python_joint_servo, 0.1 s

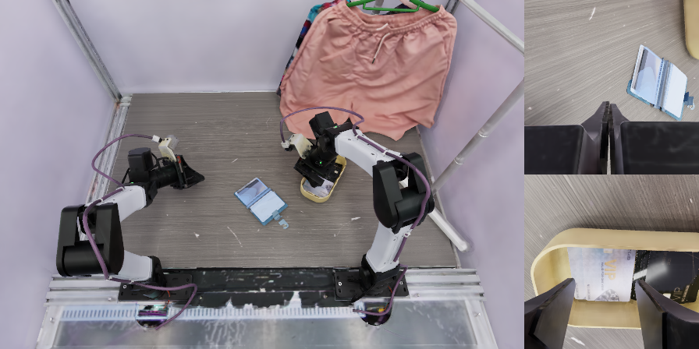R joints 19 103 72 -45 -11 -40, 328 -178 53, 14 27 -95, 87 -50 -1, 59. L joints 3 82 32 11 46 -11, 318 193 86, 58 -69 -44, -39 -70 59, 0. Camera -175 -11 949, 50 1 -87, -1 -100 -2
right.servo_j([0.329, 1.806, 1.256, -0.793, -0.199, -0.693])
right.gripper.move(0.059)
left.servo_j([0.054, 1.429, 0.558, 0.193, 0.795, -0.188])
left.gripper.move(0.000)

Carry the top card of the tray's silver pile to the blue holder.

right.servo_j([0.327, 1.836, 1.227, -0.747, -0.195, -0.697])
